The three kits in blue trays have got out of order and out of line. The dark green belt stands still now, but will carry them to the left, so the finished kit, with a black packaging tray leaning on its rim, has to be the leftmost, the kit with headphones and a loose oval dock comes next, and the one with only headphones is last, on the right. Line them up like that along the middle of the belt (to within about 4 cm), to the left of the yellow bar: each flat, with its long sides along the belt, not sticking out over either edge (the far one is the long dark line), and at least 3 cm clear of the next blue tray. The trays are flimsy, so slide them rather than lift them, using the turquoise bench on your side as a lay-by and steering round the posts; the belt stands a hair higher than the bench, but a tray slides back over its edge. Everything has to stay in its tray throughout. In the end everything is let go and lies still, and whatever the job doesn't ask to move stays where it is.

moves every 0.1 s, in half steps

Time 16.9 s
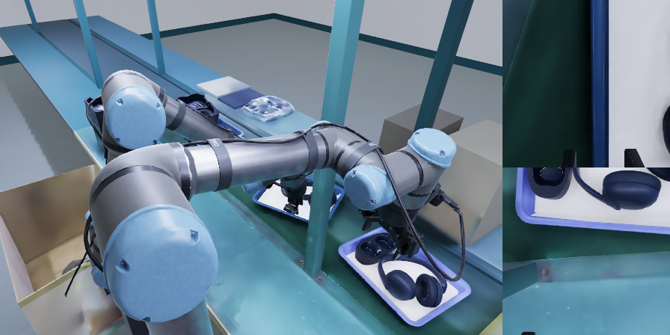C534 R575656396499598520556517419088 L539701481518593532546463581034

hold
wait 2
R510506499502500502500
R540526499503500506500
R581554496505502511500
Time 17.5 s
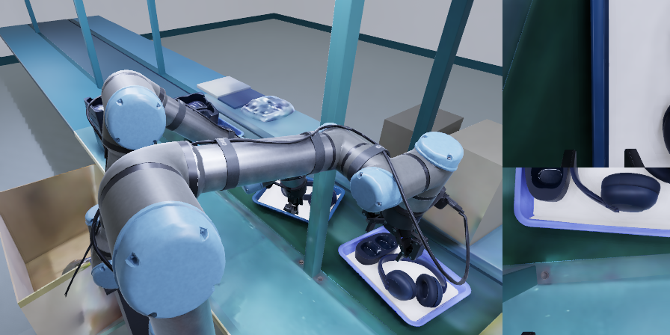C534 R579658396497598521555519419088 L539701481518593532546463581034

R616586488506504515500
R638616474508506517500
R646640459510506519500
R637652446512506518500
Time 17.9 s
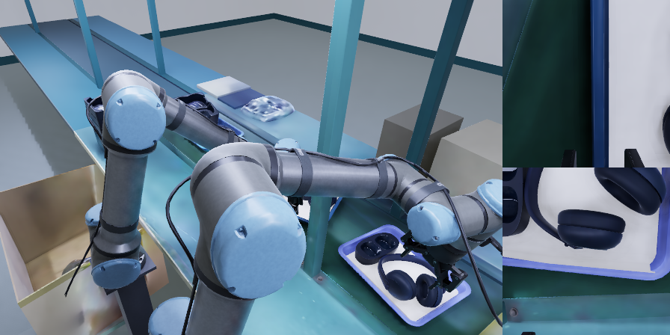C534 R600676392488596525550528418088 L539701481518593532546463581034

R618650440512506516500
R589630444511506511500
R557588461507504507500
R524540481
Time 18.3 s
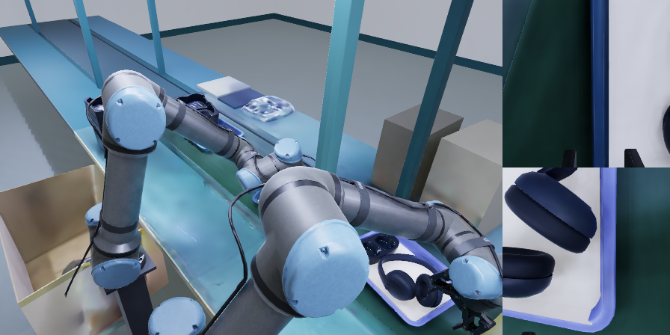C534 R618700382482593532545537419088 L539701481518593532546463581034

R507510495
hold
hold
hold
R501510506500500500460 L503510506
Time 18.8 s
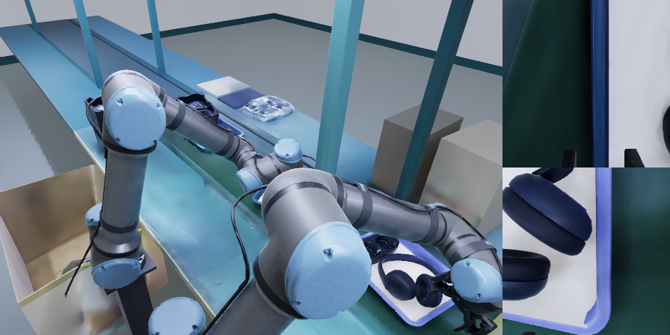C534 R618701382482593533545537419088 L539701481518593532546463581034

R505522513500500500460 L505520513
R504530519500500500460 L506526519
R502526516500500500465 L506522517
R498526514500500500481 L507524513
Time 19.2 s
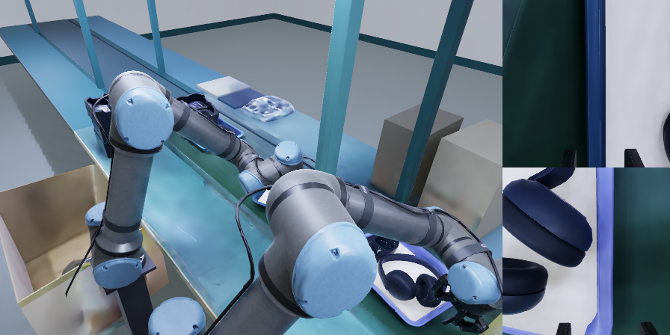C534 R619705384482593533545537419047 L540705484518593532546463581034

R495528511500500502488 L507528511
R493532511 L507528509
R493526511 L507526509
R495524509 L505524507
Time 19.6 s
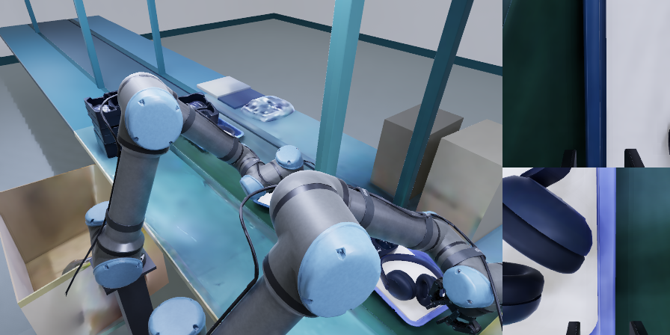C534 R618710386482593533545538419035 L541710486518593533546463581034

R495522509 L505524507
R495524507 L505520507
R495520507 L505520507
R495518507 L505516507
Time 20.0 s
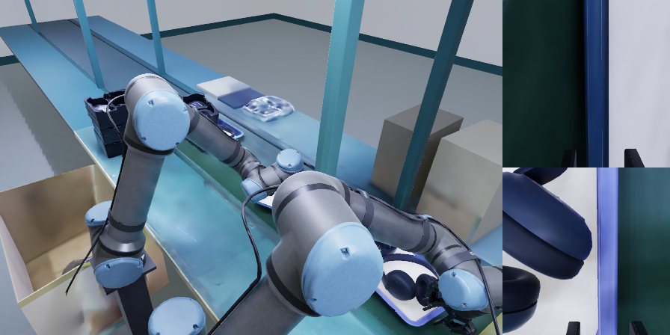C534 R618713387482593533545538419035 L541714487518593532546463581034

R495516507 L505514505
R497512506 L504508502
R498512504 L504508502
R498512504 L503510504
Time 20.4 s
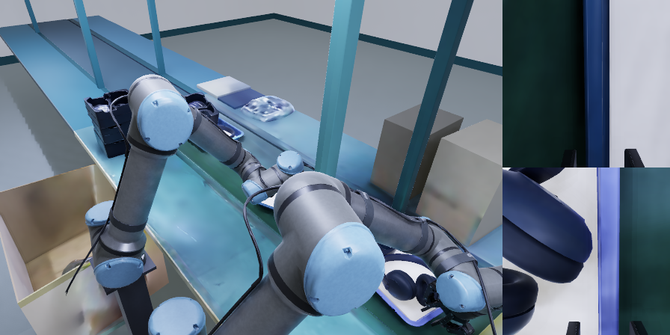C534 R618715388482593533545538419035 L542715487518593532546463581034

R497512506 L503512504
R495510505 L503510504
R495510505 L504508502
R496510503 L504508502
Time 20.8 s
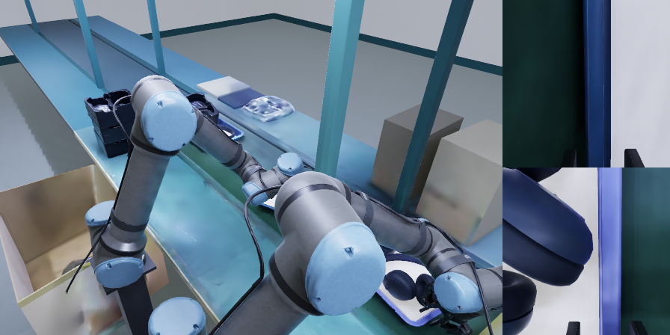C534 R617717388482593533545538419035 L542718488518593532546463581034

R498510504 L504506502
R498508504 L504506502
R498508504 L504506502
R498508504 L504506502
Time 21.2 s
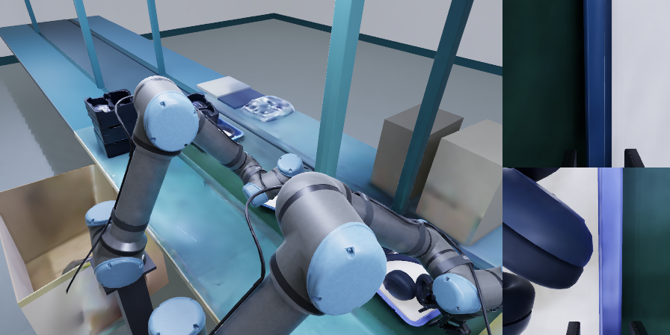C534 R617718389482593533545538419035 L542719488518593532546463581034

R498508504 L504504502
R498508504 L504504502
R498508504 L504504500
R498508504 L504506500
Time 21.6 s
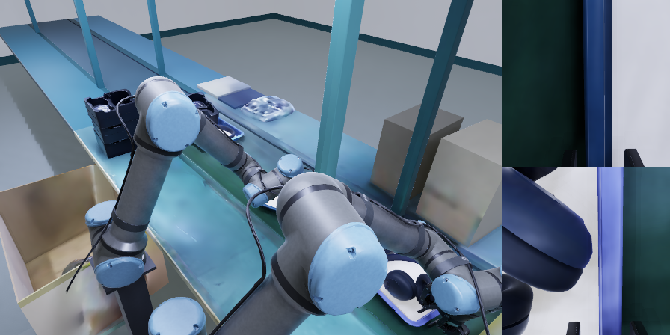C534 R617719389482593533545538419035 L542720489518593532546463581034

R498508504 L504506500
R498506504 L504506502
R498504504500500500465 L502500502500500498466
R498500502500500500465 L502496500500500498466
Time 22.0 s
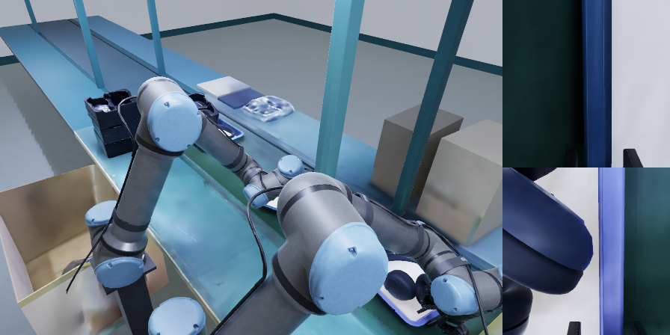C534 R617719389482593533545538419026 L543720489518593532546463581024

R498498502500500500466 L500496500500500498467
R498498502500500500483 L502496498500500500484
R500498500500500500489 L502498500500500500489
R500498500500500500489 L502498500500500500489
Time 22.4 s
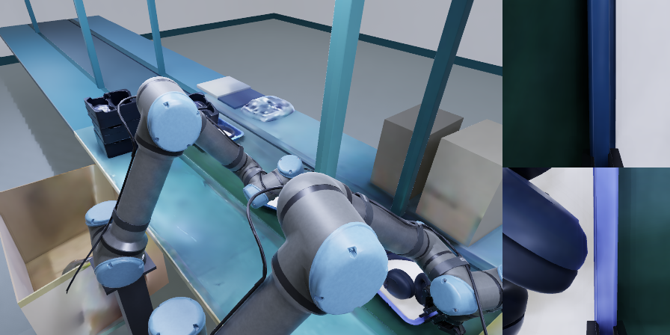C534 R616719389481593533544538419011 L543720489518593532546463581011

R500498500500498500489 L502498500500500498489
hold
L500494500
L500490500
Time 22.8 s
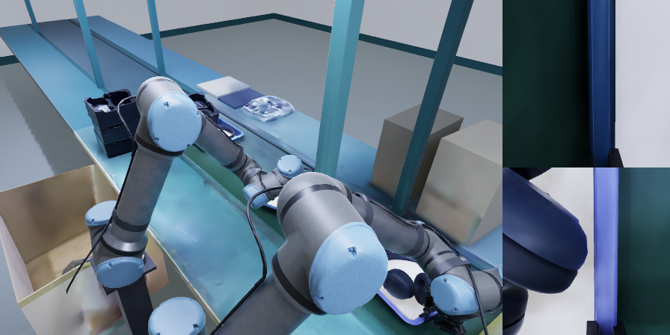C534 R616719389481593533545538419011 L543720489518593532546463581011

L497492496
L495496493
L489498489
L484498484500502500490
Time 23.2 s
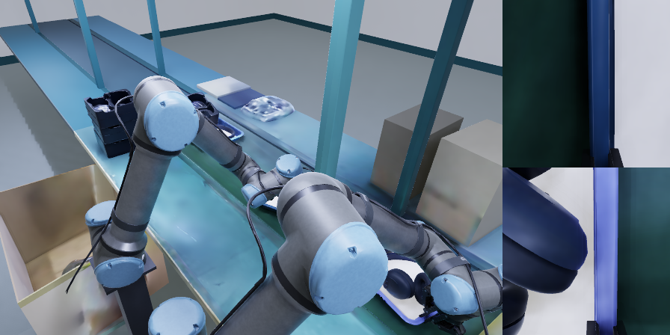C534 R616719389481593533545538419011 L542719488519593532546463581011

L478500479
L479500477
L477500477500502500490
L477498477
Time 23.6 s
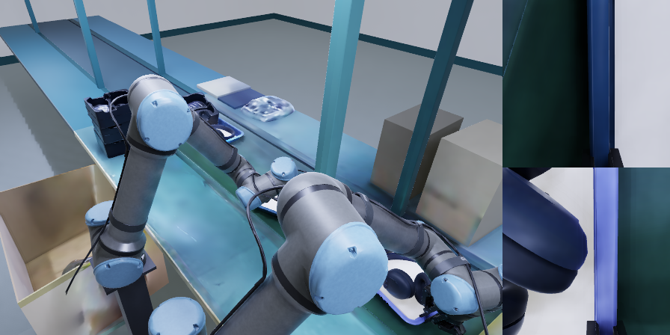C534 R616719389481593533545538419011 L537719484519593532547463580011

L475498477500504500490
L477498477
L477500477500504500490
L479500477
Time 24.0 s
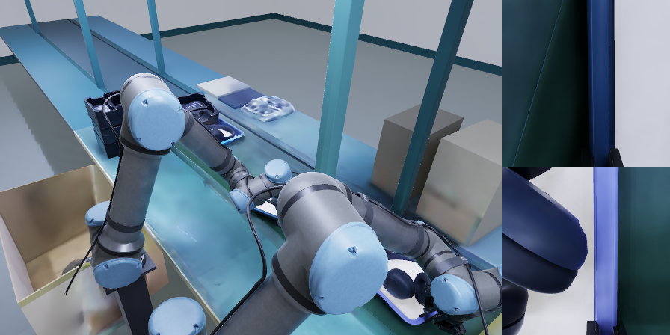C534 R616719389481593533545538419011 L533719480519593532548463579011

L477500477500504500490
L477498477
L475498477500504500490
L478498479
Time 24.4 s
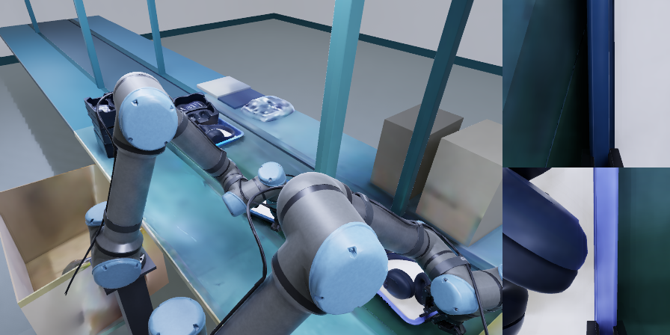C534 R616719389481593533545538419011 L529719476520593531550463578011

L478500479500504500490
L478500479
L475500477500504500490
L478500479
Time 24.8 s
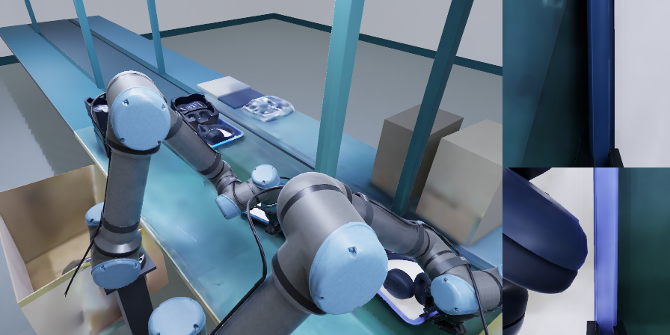C534 R616719389481593533545538419011 L525719472520593531551463577011

L478500479500504498490
L479500477
L475498477500504500490
L478498479
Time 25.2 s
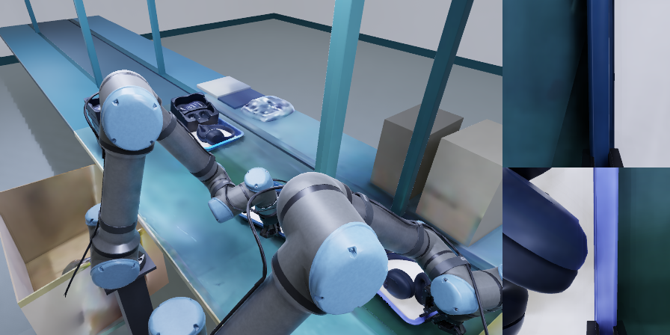C534 R616719389481593533545538419011 L521719469521593531553463576011

R500498500 L476500481500504500490
R500494500 L476502479
R500492500 L475500477500504500490
R500492500 L479498477
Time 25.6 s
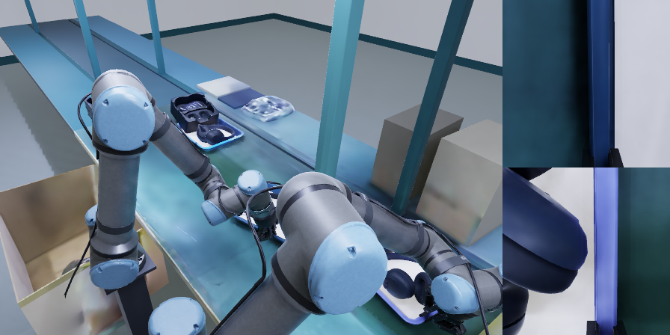C534 R616719389481593533545538419011 L516719465522593530554463575011

R500496502 L476498479500504500490
R500498504 L476500479
R497498506 L474500479500504500490
R497498506 L478500479
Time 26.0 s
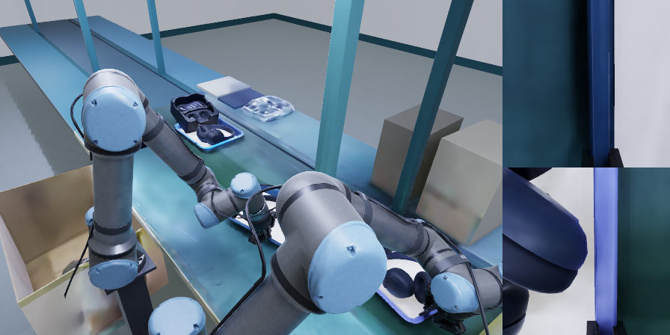C534 R616718390481593533545538419011 L513719462522593530555463574011

R497500508 L478500479500504500490
R497500508 L478500479
R495500509 L475500477500504500490
R495500509 L478500479500504500490
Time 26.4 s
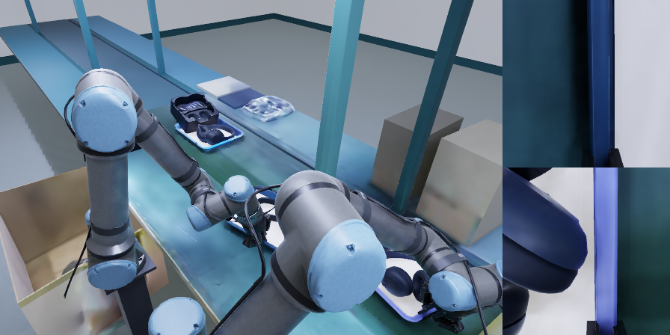C534 R616718391481593533545538419011 L508719458523593529557463573011

R490500517 L478500479
R487500523 L478500479500504498490
R485498528 L475500477
R487498525500498500490 L476500479500504500490
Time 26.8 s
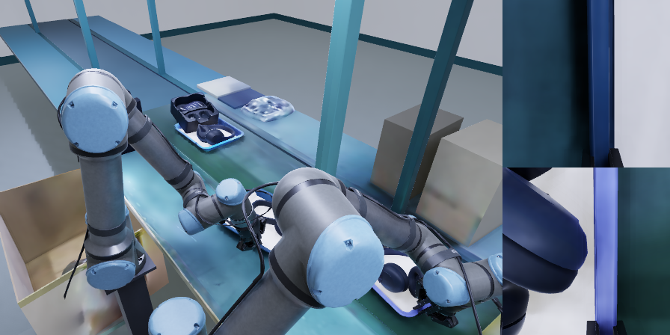C534 R614718395481593532545538419011 L504719454524593529559463572011

R487498527 L478500479
R485500526 L476500479500504500490
R484500530 L474500479
R485500526 L476500481500504500490
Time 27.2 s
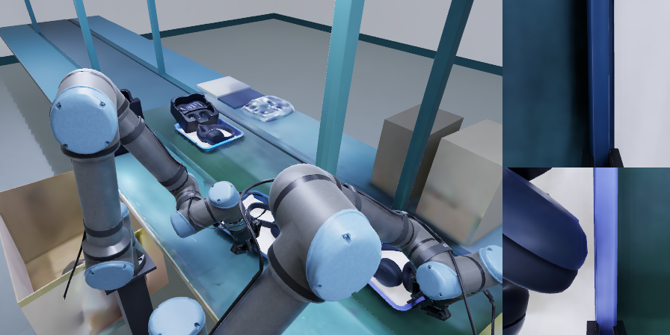C534 R611718400481593532546537419011 L499719450524593528560463571011

R487500527 L478500479
R485500526 L476500479500504500490
R484500530 L475500477
R485498526 L476500481500504500490
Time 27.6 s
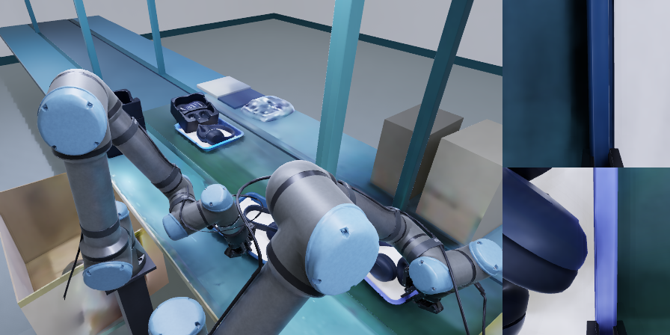C534 R609718405481593532546537419011 L495719447525593528561463570011

R487498527 L478500479
R485498528 L476500479500504500490
R484500530 L475500477
R485500528 L476500479500504500490
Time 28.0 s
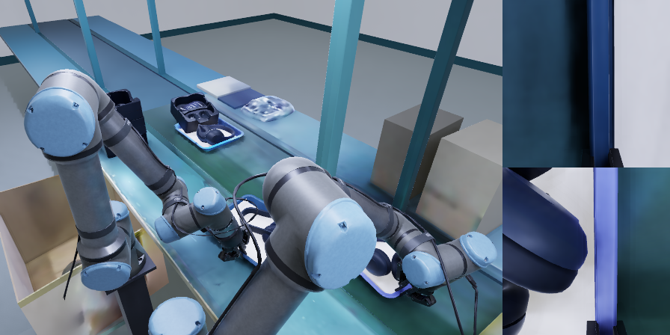C534 R606718410481593532546537419011 L491719443525593527563463568011

R485500526 L478500479
R485500528500498500490 L476500479500504500490
R484500530 L474500479
R486500529 L476500481500504500490
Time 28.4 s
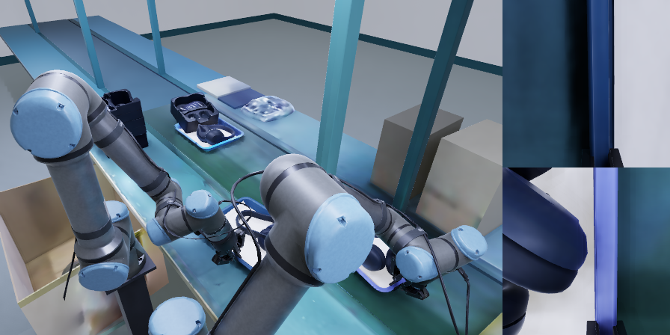C534 R603718415481593532547537420011 L487719439526593527564463567011

R485498526 L482500486
R485498526 L485502488
R482498530 L489502491
R485500528 L491502491500502500490
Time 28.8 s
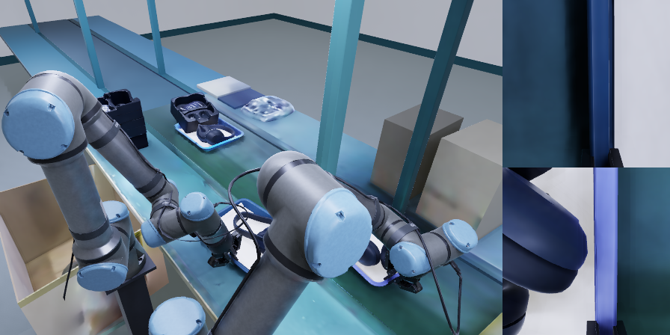C534 R601718420481593532547537420011 L485719437526593527565463566011

R487500525 L491500493
R487500523 L489502491
R490500519 L491502491
R490502517 L491504493
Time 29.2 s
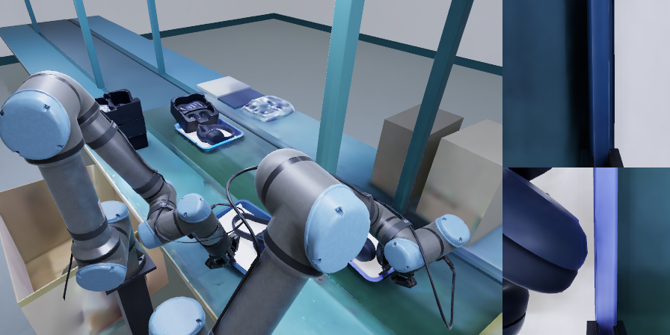C534 R599718423481593532547537420011 L483719436526593526565463566011

R495502511 L495504495500502500523
R495504509 L496504498500502500523
R498502504500500500524 L500500498500502500524
R498504502500500500524 L498498500500500500513
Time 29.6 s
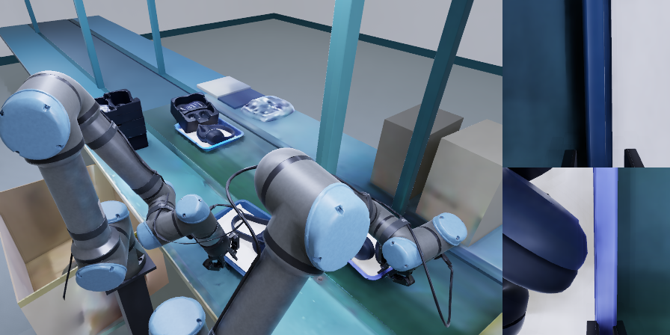C534 R598718425481593532547537420011 L483719436527593526566463565034

R498502500500500500524 L496490498
R498500498500500500514 L495484495
R500492496 L493476491
R503484492 L493472491
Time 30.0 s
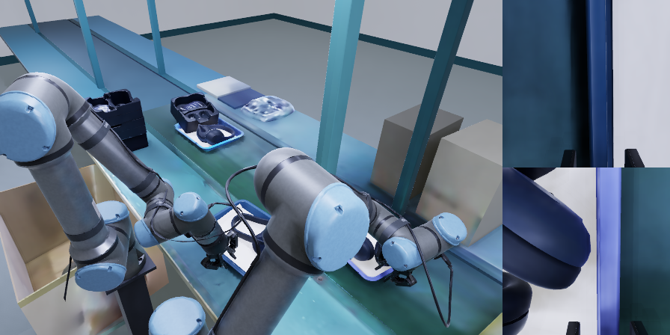C534 R598718425481593532547537420035 L481716435526593526566463565034

R505482493 L495472491
R505486493 L495474493
R503490494 L495478495
R503490494 L495480495
